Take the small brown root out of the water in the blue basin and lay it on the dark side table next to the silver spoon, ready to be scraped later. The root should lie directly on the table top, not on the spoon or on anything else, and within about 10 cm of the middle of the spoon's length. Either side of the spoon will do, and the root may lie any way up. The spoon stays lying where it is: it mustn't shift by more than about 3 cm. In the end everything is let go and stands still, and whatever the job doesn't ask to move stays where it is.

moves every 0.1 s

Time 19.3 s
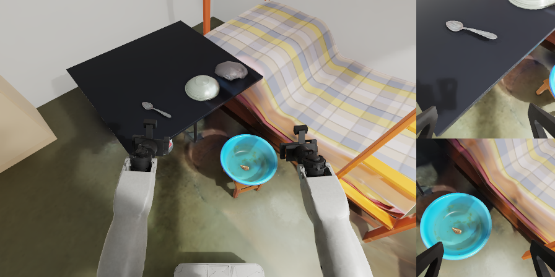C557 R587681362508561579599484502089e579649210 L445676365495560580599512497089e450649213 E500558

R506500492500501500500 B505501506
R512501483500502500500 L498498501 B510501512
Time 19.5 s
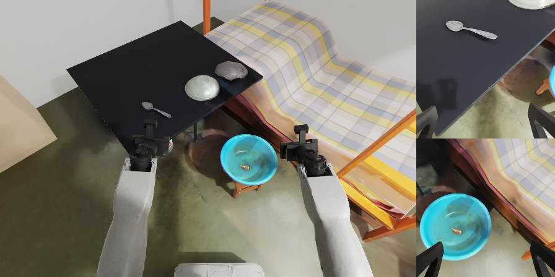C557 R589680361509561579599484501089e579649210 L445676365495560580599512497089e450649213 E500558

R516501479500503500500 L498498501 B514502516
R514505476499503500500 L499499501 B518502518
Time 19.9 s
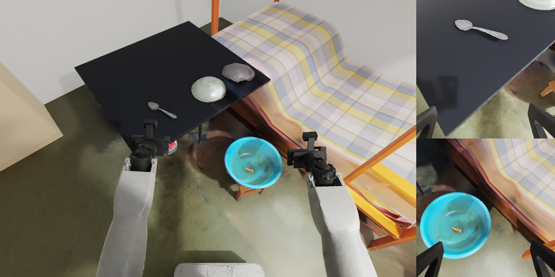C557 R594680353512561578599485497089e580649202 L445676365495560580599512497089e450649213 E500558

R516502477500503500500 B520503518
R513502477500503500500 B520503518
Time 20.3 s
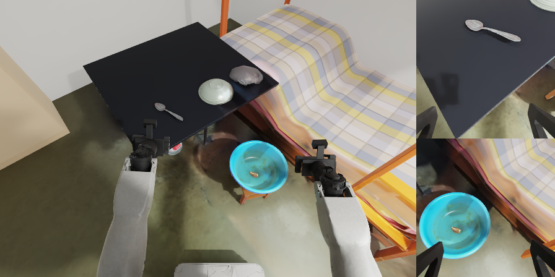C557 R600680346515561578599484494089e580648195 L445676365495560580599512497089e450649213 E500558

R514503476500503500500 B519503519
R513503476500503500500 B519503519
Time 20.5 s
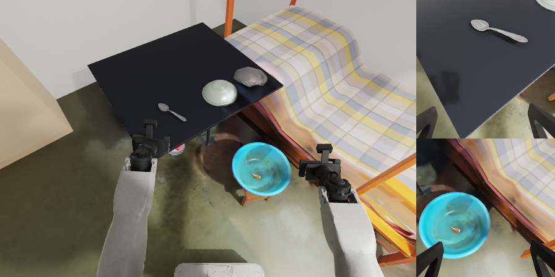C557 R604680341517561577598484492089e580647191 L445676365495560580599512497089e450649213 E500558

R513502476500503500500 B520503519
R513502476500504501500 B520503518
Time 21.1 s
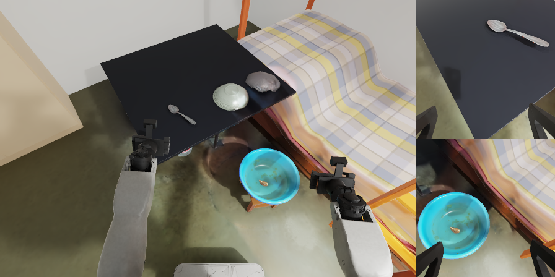C557 R612680328522561576598483486089e579644180 L445676365495560580599512497089e450649213 E500558

R511502475500503501500 B520503519
R511502475500503501500 B520503518
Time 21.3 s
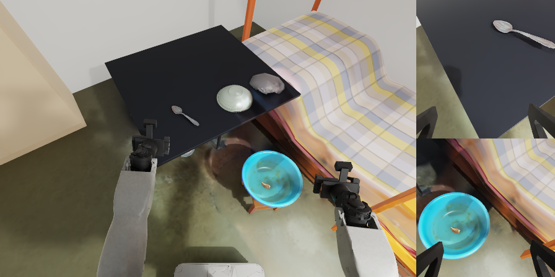C557 R614680323523561576597484484089e579643176 L445676365495560580599512497089e450649213 E500558

R511502475500503500500 B520503519
R510502475500503500500 B520503518
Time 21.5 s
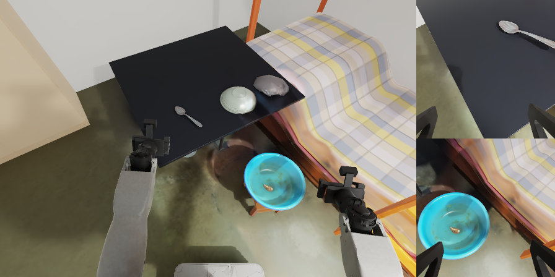C557 R616681319524561575597483482089e578642172 L445676365495560580599512497089e450649213 E500558

R510502474500503501500 B520503519
R510502474500503501500 B520503519
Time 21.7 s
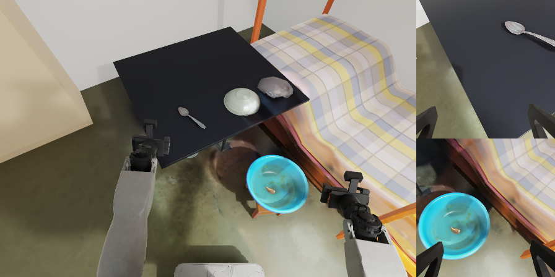C557 R619680315526561575597484480089e578640169 L445676365495560580599512497089e450649213 E500558

R510502474500503500500 B520503519
R509502474500503500500 B520503519
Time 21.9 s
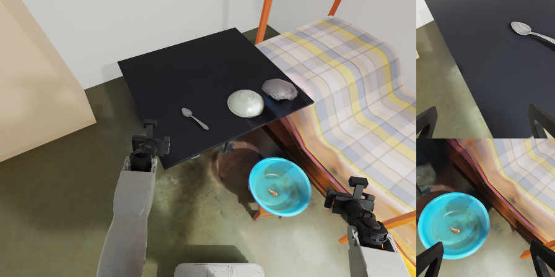C557 R621681310527561574596483478089e577639165 L445676365495560580599512497089e450649213 E500558

R509502475500503501500 B520503519
R509502474500503501500 B520503519
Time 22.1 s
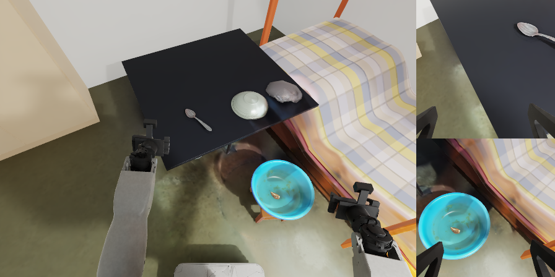C557 R623681305529561574596484476089e576637162 L445676365495560580599512497089e450649213 E500558

R509501474500503500500 B520503518
R508501474500503500500 B520503518
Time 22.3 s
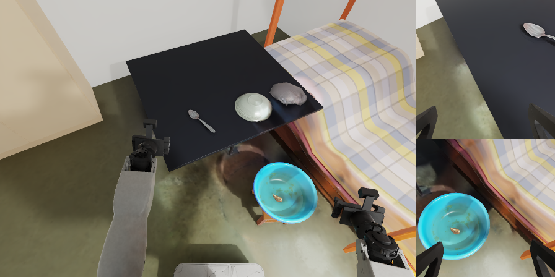C557 R625681301530561573595483474089e575635158 L445676365495560580599512497089e450649213 E500558

R508502474500503501500 B520503518
R508502474500504501500 B520503519
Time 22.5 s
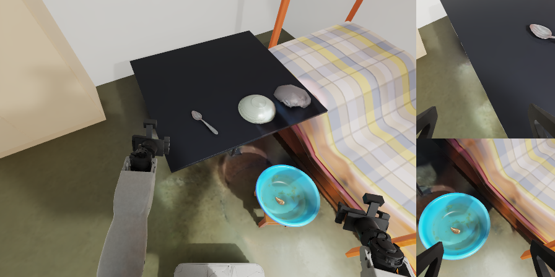C557 R627681296532561573595484472089e573634155 L445676365495560580599512497089e450649213 E500558

R508502473500503500500 B520503519
R507502473500503500500 B520503519
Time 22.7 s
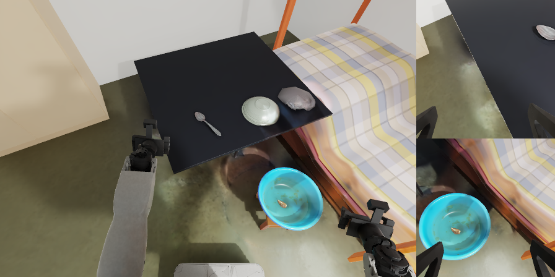C557 R628681292533561572594484471089e572632152 L445676365495560580599512497089e450649213 E500558

R508501473500503500500 B520503519
R508501473500504501500 B520503519
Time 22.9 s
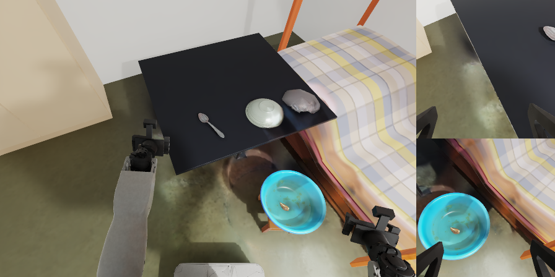C557 R630681287535561571594483469089e571629149 L445676365495560580599512497089e450649213 E500558

R507501474500503501500 B520503518
R507501473500503501500 B520503518
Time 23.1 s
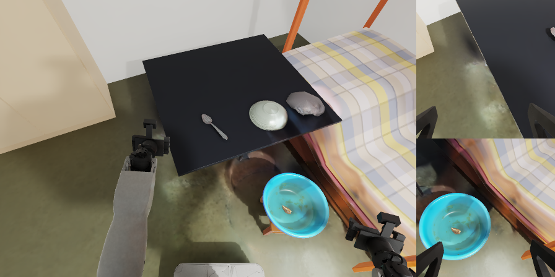C557 R632681282536561571593484467089e569627146 L445676365495560580599512497089e450649213 E500558

R507501473500503500500 B520503519
R507501472500503500500 B520503519
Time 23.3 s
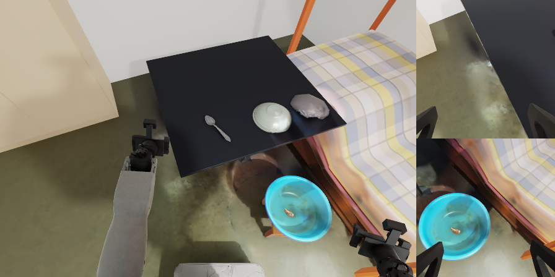C557 R634681277537561570592484465089e567625143 L445676365495560580599512497089e450649213 E500558

R506501473500503501500 B520503519
R506501473500504500500 B520503519
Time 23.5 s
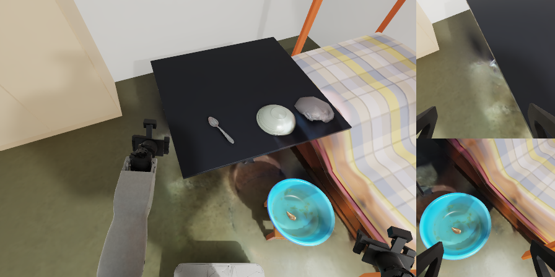C557 R635681273538561569592484463089e566623141 L445676365495560580599512497089e450649213 E500558

R506501473500504500500 B520503518
R505501472500503501500 B520502518
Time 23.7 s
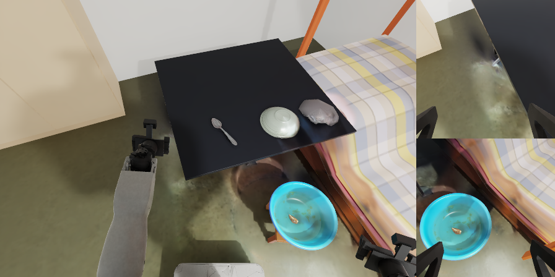C557 R636681268540561569591484461089e564621138 L445676365495560580599512497089e450649213 E500558

R507500471500503500500 B520502519
R507500471499503500500 B520502519
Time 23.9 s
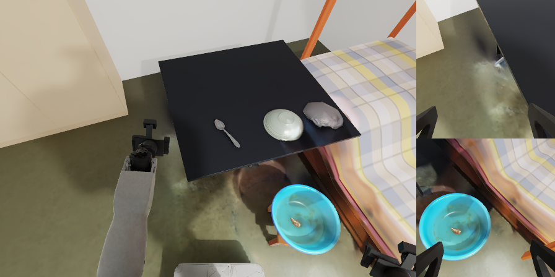C557 R638681263541561568590484460089e562618136 L445676365495560580599512497089e450649213 E500558

R505501472499503500500 B520503519
R504500474500503500500 B520503519
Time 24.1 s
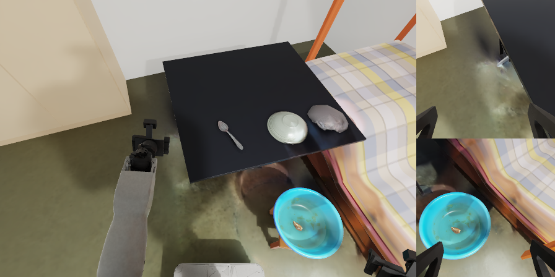C557 R639681258542561567589484458089e561616134 L445676365495560580599512497089e450649213 E500558

R504500473500504500500 B520503518
R504501472500504501500 B520503518
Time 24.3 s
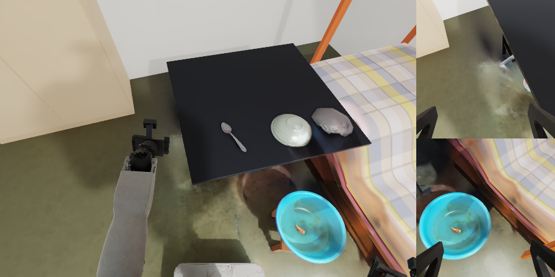C557 R639681253544561566588484456089e558613132 L445676365495560580599512497089e450649213 E500558

R505501472500503501500 B520502518
R505500472500503500500 B520502519
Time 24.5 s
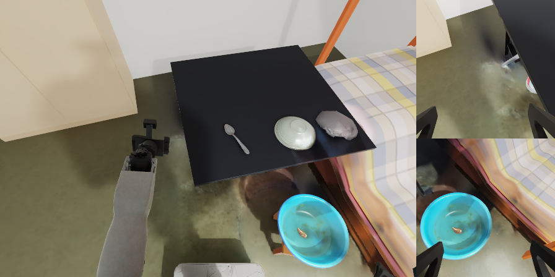C557 R641681249545561565588484455089e556611130 L445676365495560580599512497089e450649213 E500558

R505500471500503500500 B520502519
R502501481 B515502513
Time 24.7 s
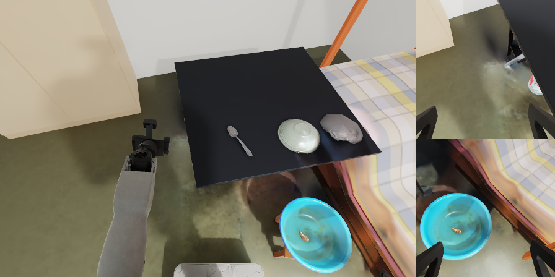C557 R641681244546561565587484454089e555609128 L445676365495560580599512497089e450649213 E500558

R500501491 B510502508
R499500498 B506501503
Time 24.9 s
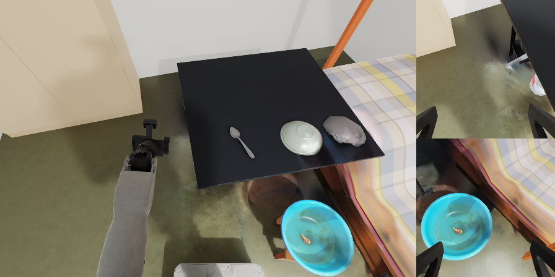C557 R641681243546561564587484453089e554608128 L445676365495560580599512497089e450649213 E500558

hold
hold
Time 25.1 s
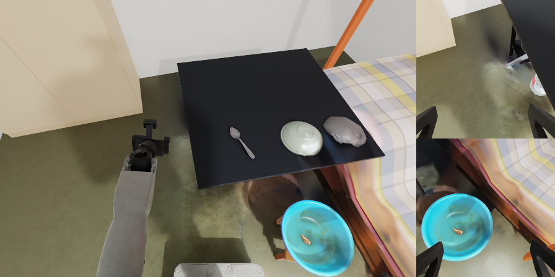C557 R641681243546561564587484453089e554608128 L445676365495560580599512497089e450649213 E500558

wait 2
R500507499e499507500 L500507500e500507500
R500514499e499514500 L500514500e500514500
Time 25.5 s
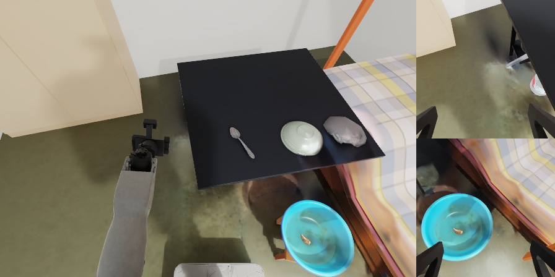C557 R641681243546561564587484453089e554608128 L445676365495560580599512497089e450649213 E500558

R500520500e499520500 L500520500e500520500
R500522500e500523501 L500522500e500522500
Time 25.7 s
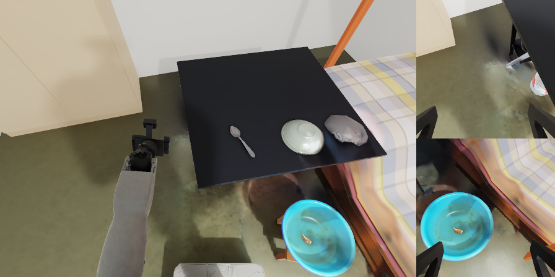C557 R641681243546561564587484453089e554608128 L445676365495560580599512497089e450649213 E500558

R500523500e500523500 L500522500e500522500
R500523501e500523500 L500522500e500522500
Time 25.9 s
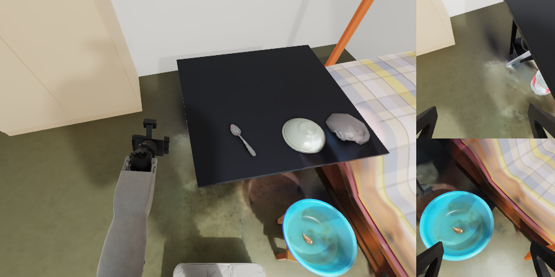C557 R641681243546561564587484453089e554608128 L445676365495560580599512497089e450649213 E500558

R500522501e500523500 L500523500e500523500
R500522501e500523500 L500523500e500523500
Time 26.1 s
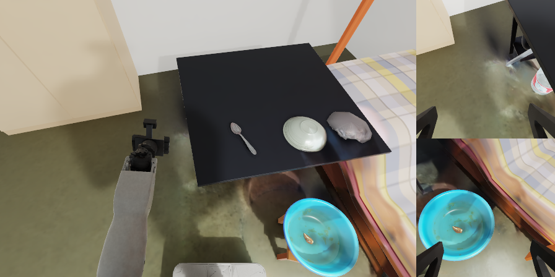C557 R641681243546561564587484453089e554608128 L445676365495560580599512497089e450649213 E500558

R500523501e500523500 L500523500e500523500
R500523501e500523500 L500522500e500522500
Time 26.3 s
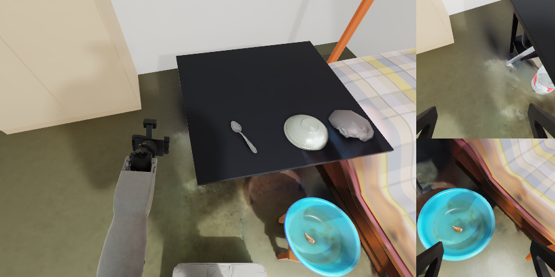C557 R641681243546561564587484453089e554608128 L445676365495560580599512497089e450649213 E500558

R500522501e500523500 L500523500e500522500
R500522501e500523500 L500523500e500523500
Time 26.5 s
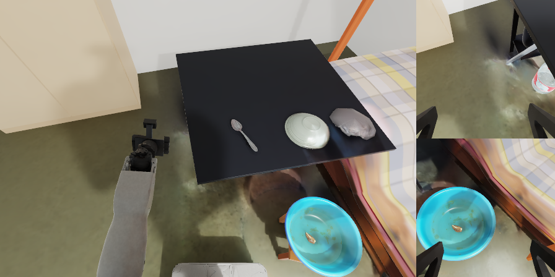C557 R641681243546561564587484453089e554608128 L445676365495560580599512497089e450649213 E500558

R500522501e500523500 L500523500e500523500
R500523500e500523500 L500522500e500523500
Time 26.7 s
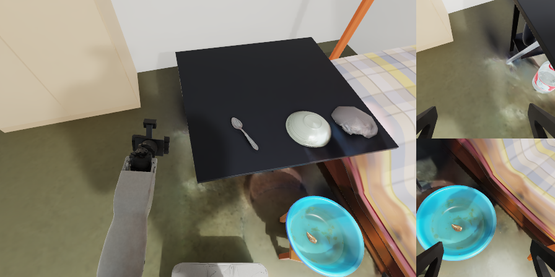C557 R641681243546561564587484453089e554608128 L445676365495560580599512497089e450649213 E500558

R500523500e500523500 L500522500e500523500
R500523500e500523500 L500522500e500522500
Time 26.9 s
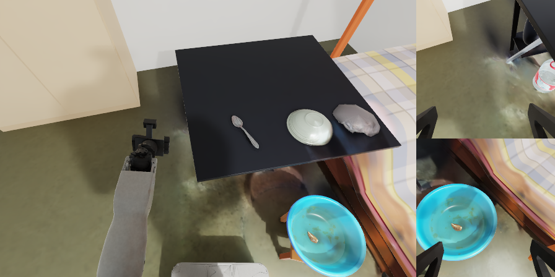C557 R641681243546561564587484453089e554608128 L445676365495560580599512497089e450649213 E500558

R500523500e500523500 L500523500e500522500
R500523500e500523500 L500523500e500522500
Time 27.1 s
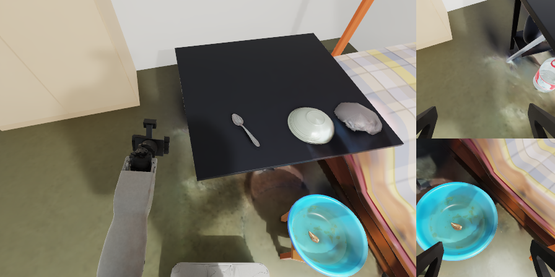C557 R641681243546561564587484453089e554608128 L445676365495560580599512497089e450649213 E500558

R500523500e500523500 L500523500e500523500
R500523500e500523500 L500523500e500523500
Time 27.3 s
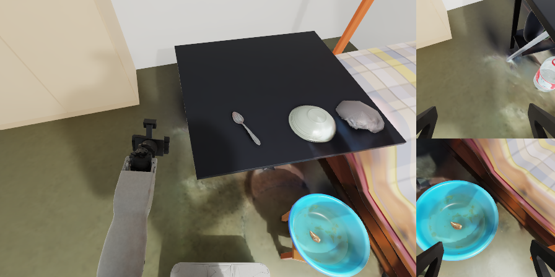C557 R641681243546561564587484453089e554608128 L445676365495560580599512497089e450649213 E500558

R500522501e500523500 L500522500e500523500
R500522500e500523500 L500523500e500522500
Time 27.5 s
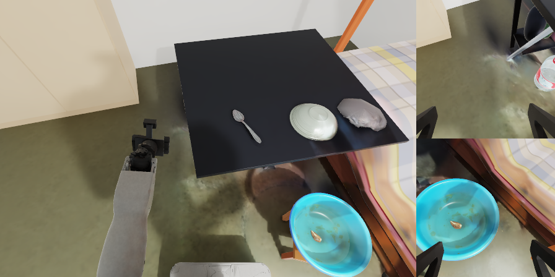C557 R641681243546561564587484453089e554608128 L445676365495560580599512497089e450649213 E500558

R500523500e500522500 L500523500e500522500
R500523500e500522500 L500522500e500522500
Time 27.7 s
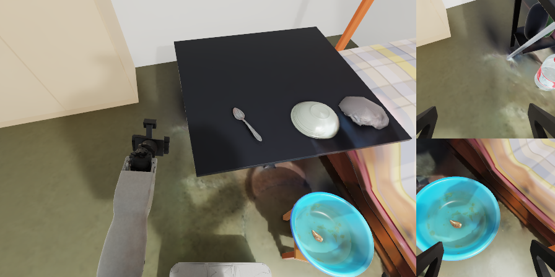C557 R641681243546561564587484453089e554608128 L445676365495560580599512497089e450649213 E500558

R500523500e500523500 L500522500e500523500
R500523500e500523500 L500523500e500523500
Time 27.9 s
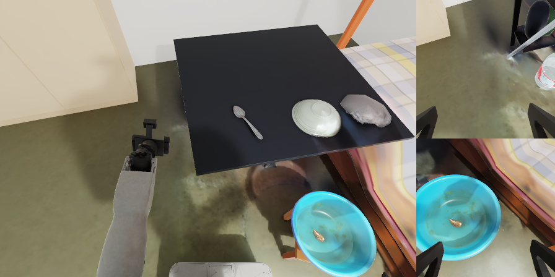C557 R641681243546561564587484453089e554608128 L445676365495560580599512497089e450649213 E500558

R500523500e500523500 L500523500e500523500
R500523500e500522500 L500523500e500523500
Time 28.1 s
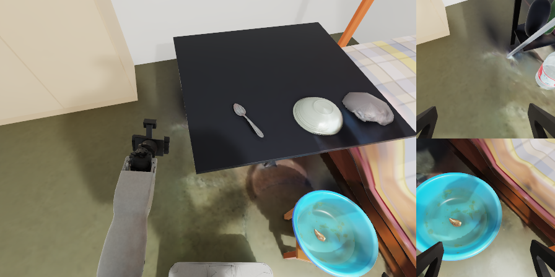C557 R641681243546561564587484453089e554608128 L445676365495560580599512497089e450649213 E500558

R500523500e500522500 L500522500e500523500
R500522500e500522500 L500522500e500523500
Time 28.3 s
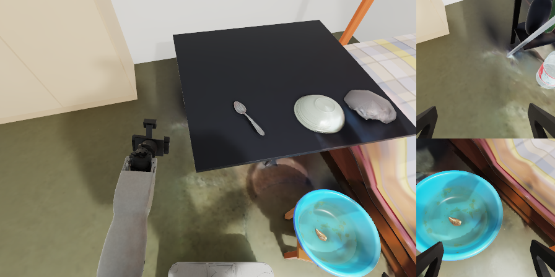C557 R641681243546561564587484453089e554608128 L445676365495560580599512497089e450649213 E500558

R500516500e500516500 L500517500e500517500
R500511500e500511500 L500511500e500511500
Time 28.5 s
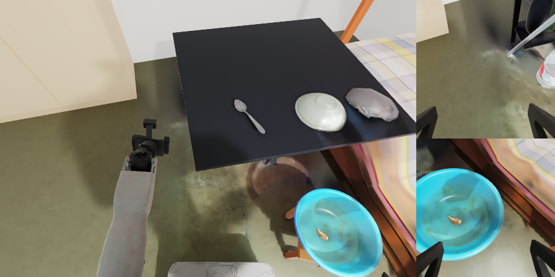C557 R641681243546561564587484453089e554608128 L445676365495560580599512497089e450649213 E500558

R501506500e500506500 L500506500e500506500
R501504500e500505499 L500503500e500506500
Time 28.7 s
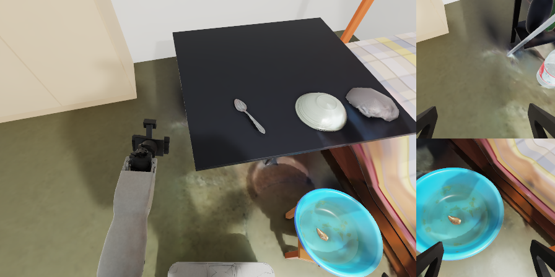C557 R641681242546561564587484453089e554608128 L445676365495560580599512497089e450649213 E500558

R500505500e500505499 L500504500e500506500
R500505499e500505499 L500505500e500506500
